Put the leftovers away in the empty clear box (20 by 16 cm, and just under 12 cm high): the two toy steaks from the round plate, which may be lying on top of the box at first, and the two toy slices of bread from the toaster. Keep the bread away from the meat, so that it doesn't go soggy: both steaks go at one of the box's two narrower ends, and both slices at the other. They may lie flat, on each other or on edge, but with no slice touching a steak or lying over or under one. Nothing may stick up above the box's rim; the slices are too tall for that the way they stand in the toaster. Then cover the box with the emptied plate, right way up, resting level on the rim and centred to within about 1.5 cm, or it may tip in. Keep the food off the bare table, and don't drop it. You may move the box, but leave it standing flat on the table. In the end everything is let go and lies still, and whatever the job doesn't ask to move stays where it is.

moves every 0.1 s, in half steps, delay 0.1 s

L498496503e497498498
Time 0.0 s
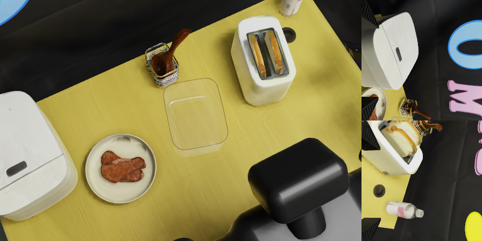C572 R615776405437558551563500578108e660787313 L406777269502526596600501497108e483790204

L497488512496502502500e487490494
L493478526491506506500e473476487
L492468545486510510500e459464483
L495464559481512511500e448452481
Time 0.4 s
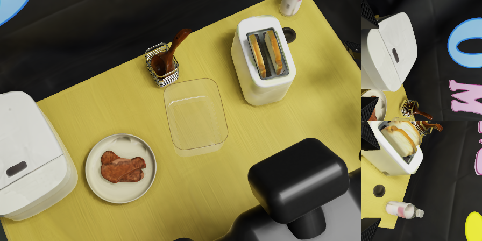C572 R615776405437558551563500578108e660787313 L405774272503529596600503496108e480788203

L500462574477514514500e440440483
L510466587476518515500e432430487
L523474601471522515500e428420494
L534490610466522516500e424410503
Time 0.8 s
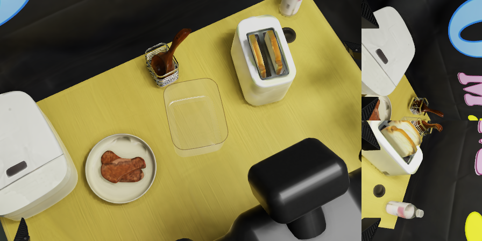C572 R615776405437558551563500578108e660787313 L405765289509545589598513483108e466774200

L549506615465524518500e424402515
L565526613463526517500e427400529
L577548606459528516500e429398544
L589568598458528518500e435400560
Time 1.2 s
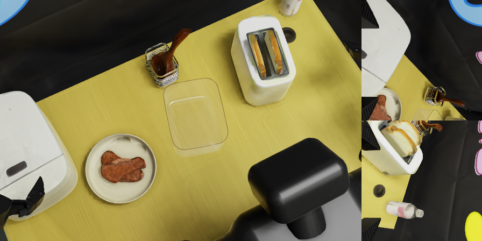C572 R615776405437558551563500578108e660787313 L415766313516567572591519463108e450754205

L597586582458528518500e445406571
L603600562458528518500e451412583
L602610542456528520500e462420592
L601614520458530518500e471432600
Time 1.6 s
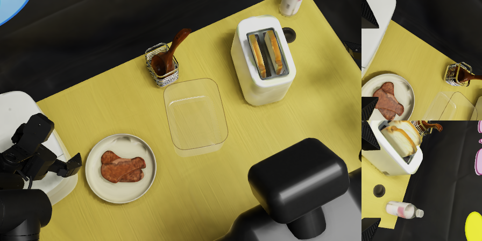C572 R615776405437558551563500578108e660787313 L434783330516587546579516441108e439735220

L594612501460528517500e481442600
L579606484464526519500e490452596
L573596476468526517500e495462592
L562586466471522515500e502472582
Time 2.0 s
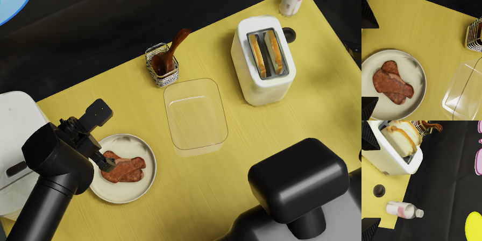C572 R615776405437558551563500578108e660787313 L453804331509598519564509424108e435723240

L549572465477520514500e504480572
L538556467481518511500e507488559
L526540471485512509500e505492544
L515524481491506503500e504496527
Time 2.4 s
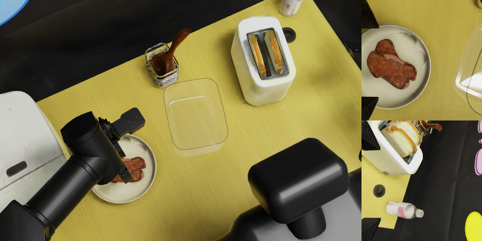C572 R615776405437558551563500578108e660787313 L462817325501600503553502415108e436719253

L505512492e502500508
L501504498
hold
hold
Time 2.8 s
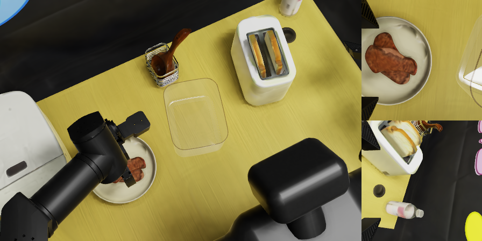C572 R615776405437558551563500578108e660787313 L463820323501600500552500414108e436719256

hold
L501512503500502500494
L500524504500502500494
L499530502500500500494
L499530502500500500488
L499530502500500500488
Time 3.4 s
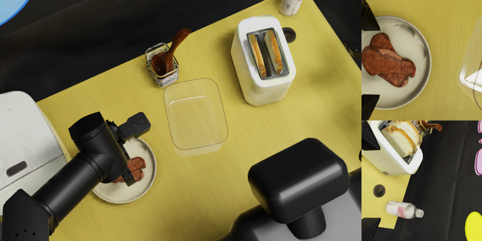C572 R615776405437558551563500578108e660787313 L463824324500600501551500414102e436720258

L499530502499500502488
L499530502497502501488
L501530503498502499488
L500532500500500500488
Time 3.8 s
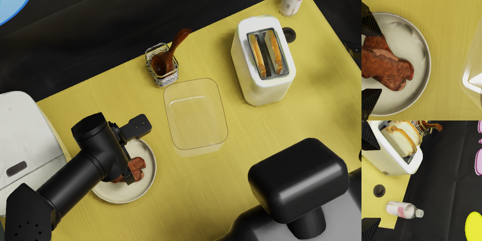C572 R615776405437558551563500578108e660787313 L463830325500600500550500414087e436723261

L499532497500500500488
L502528497498500499489
L499526497500500500492
L501516498500500500488
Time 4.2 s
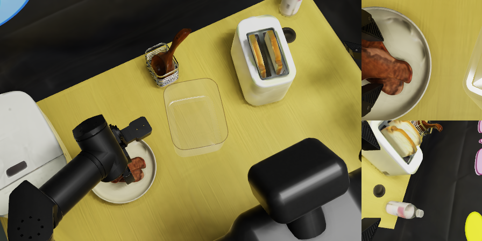C572 R615776405437558551563500578108e660787313 L463835325500600500550500414073e436725262

L499506497500500500488
L500502500500500500488
L500502500500500500488
L500502500500500500488
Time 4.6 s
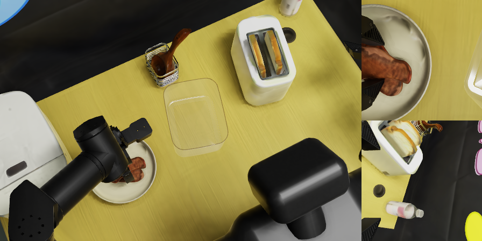C572 R615776405437558551563500578108e660787313 L463837325500600500550500414061e436726263

L500500500500500500488
L500500500500500500488
L500500500500500500488
L500500500500500500488
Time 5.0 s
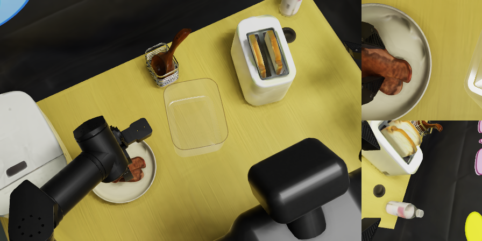C572 R615776405437558551563500578108e660787313 L463837325500600500550500414047e436726263

L500500500500500500488
L500500500500500500494
L498500499500500500494
L500488500500500500494
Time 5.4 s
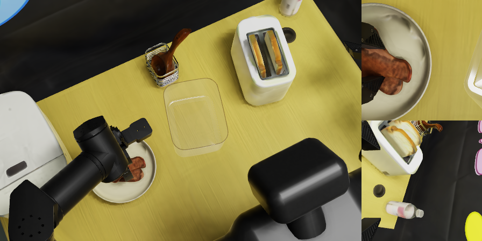C572 R615776405437558551563500578108e660787313 L463837325500600500550500414046e436726262

L500476500500500500504
L500470500
L497468501
L498468499
